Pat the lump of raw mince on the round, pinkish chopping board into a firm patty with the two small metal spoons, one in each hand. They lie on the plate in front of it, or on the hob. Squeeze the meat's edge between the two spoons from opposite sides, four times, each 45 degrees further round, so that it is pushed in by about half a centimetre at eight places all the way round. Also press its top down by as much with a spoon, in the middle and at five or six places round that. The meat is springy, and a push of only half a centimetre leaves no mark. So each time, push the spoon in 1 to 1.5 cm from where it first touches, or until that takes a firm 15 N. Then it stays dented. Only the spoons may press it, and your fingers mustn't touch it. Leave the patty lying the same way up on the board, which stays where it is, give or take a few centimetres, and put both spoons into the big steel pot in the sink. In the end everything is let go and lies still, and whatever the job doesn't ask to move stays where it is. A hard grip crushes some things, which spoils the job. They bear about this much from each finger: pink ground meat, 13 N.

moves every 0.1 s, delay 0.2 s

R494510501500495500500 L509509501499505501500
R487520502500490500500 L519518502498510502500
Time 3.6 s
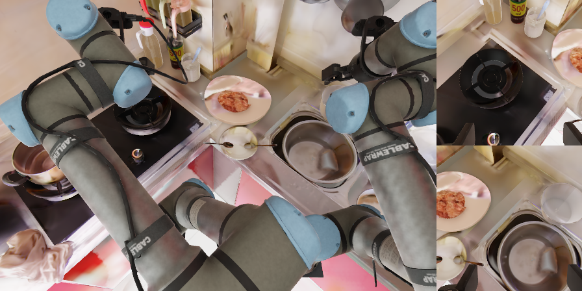C558 R588631385503587550600499496088 L441631391500586550600501498087

R477536504500483500495 L534533504496518503492
R472543504500479500495 L542540505495521504492
R469550505500476500491 L547547505494524505487
R469550505500476500500 L546547505494525505494
R470552505500476500492 L545548505494525505489
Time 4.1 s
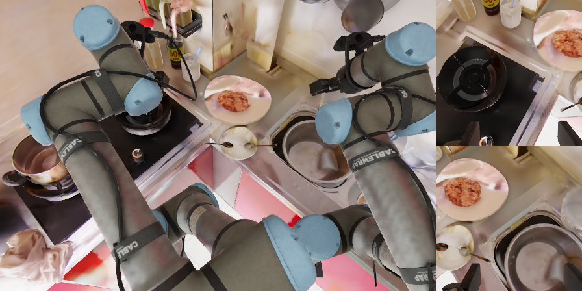C558 R580644387492587549598499517083 L453643392507589545597505476079

R470552504500476500500 L545548505494525504494
R471552504500476501493 L544549505494524504489
R473552504499476501500 L543550505494525504495
R475553504499476500493 L541552505494525505490
R475554503500476500495 L540552504494525505495
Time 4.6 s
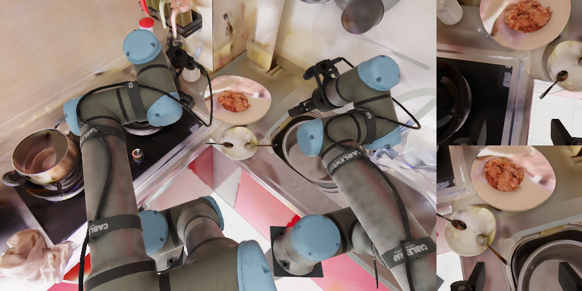C558 R567667389474587543585500553073 L473664393515593533580508441065

R476555503500476500492 L538553503494524505490
R477556502500476500500 L537554503494524504494
R480556502500476500495 L534557503494524504493
R482556502500476500500 L532558503494525504500
R486557502500476500500 L526561502494525505500
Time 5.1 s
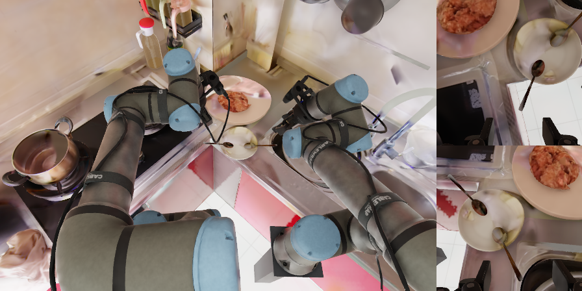C558 R556691391460587530559500580064 L491688395518597518552506415052

R488558501500476500500 L522562501494525505500
R493550500500480500500 L513554500495520504500
R496540499499484500500 L508544500496517503500
R499521499499492500500 L503523500498509501500
R499509500500496500500 L502510500499504501500
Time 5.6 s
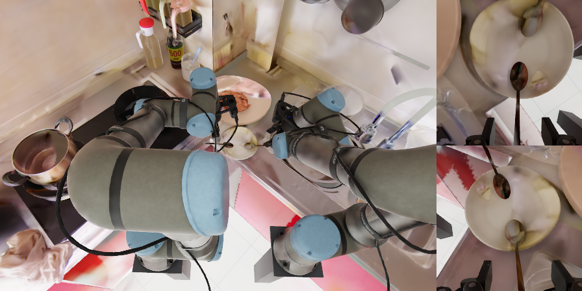C558 R550715392452587514528500596062 L501714395515599503518501402050

hold
hold
hold
hold
R498507501 L500508500
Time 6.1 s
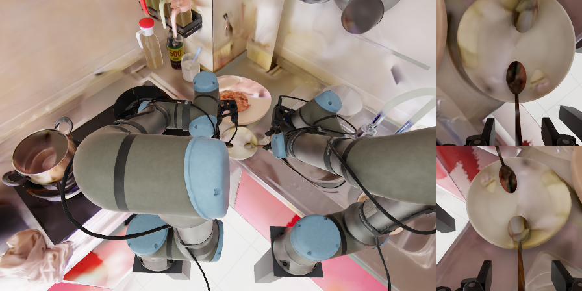C558 R550719392452587511523500597062 L501718395514599501512500401050

R495513502 L500517499
R491519503 L501524499
R489520502 L502525499
R490518501 L503520500
R493514500 L502516499
R496508501 L501509499
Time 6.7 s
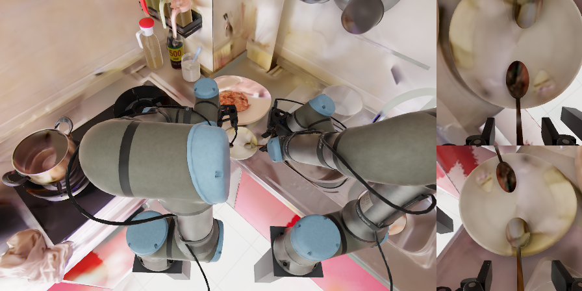C558 R547725393452587512522500597062 L502725395514599502512500401050

R498505500 L501506499
R499502500500500500460 L501503499500499500460
R500501500500500500460 L501502499500499500460
R500501500499500500460 L500501499500499500460
R500501500499500500460 L500500500500500500468
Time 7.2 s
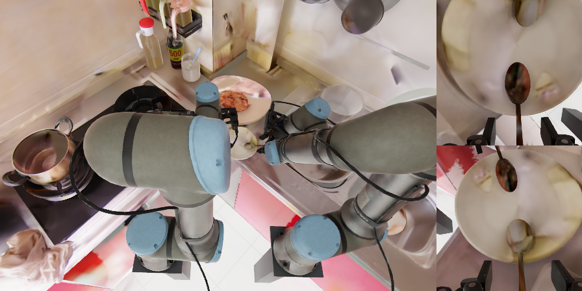C558 R545728393452587512522500597054 L502729395514599502513500401041

R500500500500500500471 L500500500500500500483
R500500500500500500478 L500500500500500500492
R500500500500500500493 L500500500500500500493
R500500500500500500494 L500500500500500500493
R500500500500500500494 L500500500500500500493
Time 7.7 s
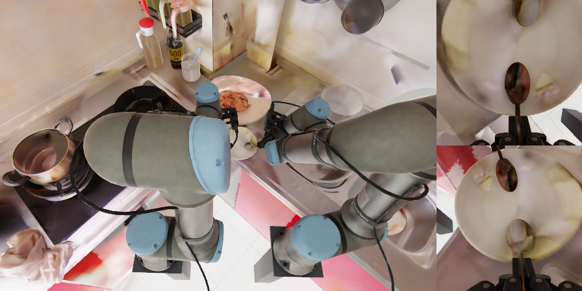C558 R545728393451587511522500597006 L502729395514599502513500401007

R500500500500500500494
hold
hold
hold
hold
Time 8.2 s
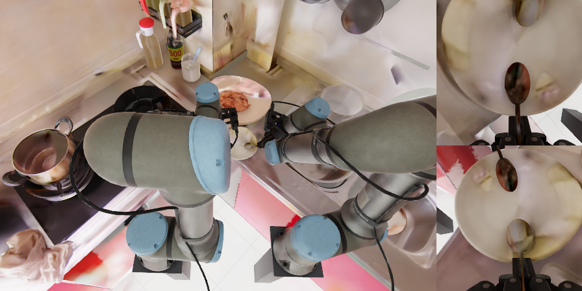C558 R545728393452587511522500597006 L502729395514599502513500401006

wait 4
R500493500 L500493500
R500486500 L500486500
R501475502503495498494 L499475503499496503493
R501471504505490495494 L498470505498491505493
R505462515509482491494 L493460519496484510493
R507457524510478489494 L489455530495481512493
R511458538512475487494 L485457545495478515493
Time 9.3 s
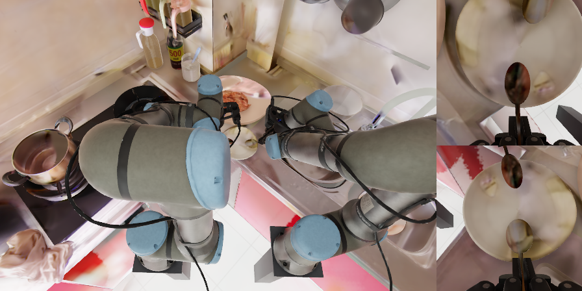C558 R546720394454588510515496599006 L502720396509600500520499402006

R512465543512475487494 L484466548495478514493
R513475550512475487494 L483477555495478514493
R513480552511475487494 L483482557494478514493
R513488555511475487494 L484489560494478514493
R512492556511475487494 L486493560494478515493
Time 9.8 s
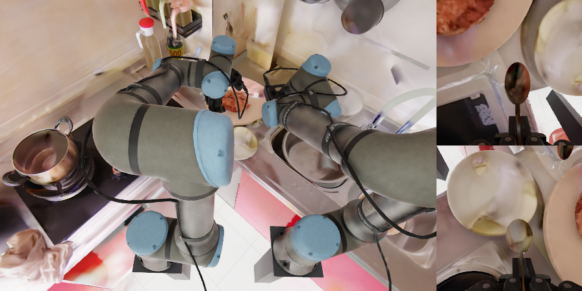C558 R551705409467594511479481596006 L496705413490599494548499412006

R509500556512476487494 L489500561494479514493
R505505557512476487494 L491505561494478515493
R497516553512476487494 L498515558494478514493
R490524550511475487494 L504524555495478514493
R484527532509479489494 L513528537496482512493
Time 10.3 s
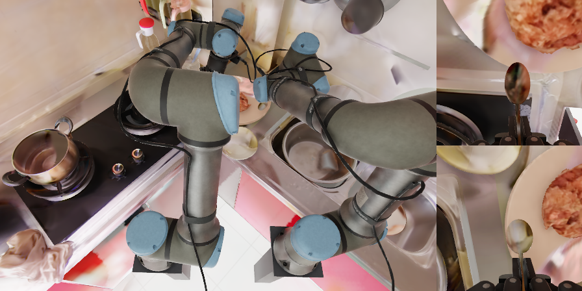C558 R557702437484597519437475573006 L491703443471593477577508436006

R483526519508483491494 L516528522496485510493
R488516505504491495494 L513517505497492505493
R495509502502496497494 L505508503499497502493
hold
hold
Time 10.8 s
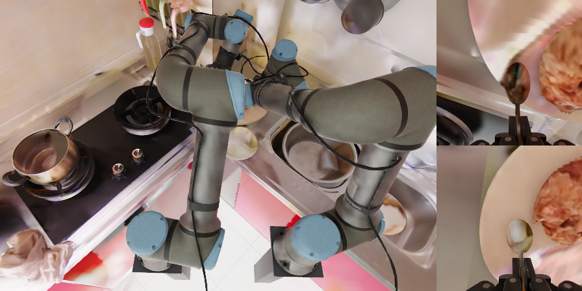C558 R551712448492596527417479551006 L496713456464586464587518455006

hold
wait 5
R496504501 L503503497
R493508502499501500494 L507507494
R489508504 L511507493
R487504505 L513505494
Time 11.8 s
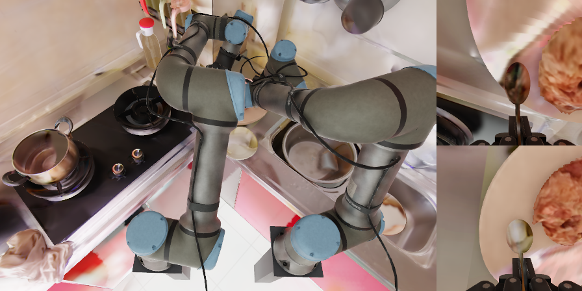C558 R551713448492596527417479551006 L497714455464586465587518454006

R486500506 L514501495
R487500505 L514501495
R489499505 L512500495
R489499504 L511500496
R493498503 L507500497
